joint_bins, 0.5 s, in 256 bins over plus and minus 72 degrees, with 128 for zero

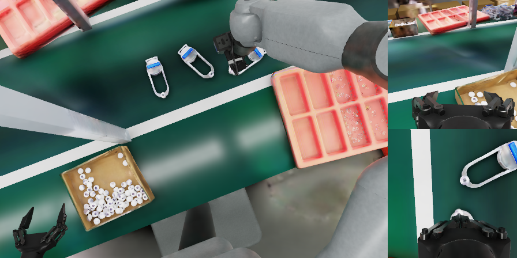R joints 49 52 -124 79 49 -15 -46, 518 -321 43, -1 1 -100, 100 0 -1, 4. L joints 117 -69 -73 -135 -23 33 31, 291 348 149, 78 -18 -60, -24 -97 -2, 89. Camera 280 -111 871, 10 -2 -99, -35 -94 -2

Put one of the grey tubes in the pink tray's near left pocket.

145 114 114 146 118 132 120 5 128 128 128 128 128 128 128 255
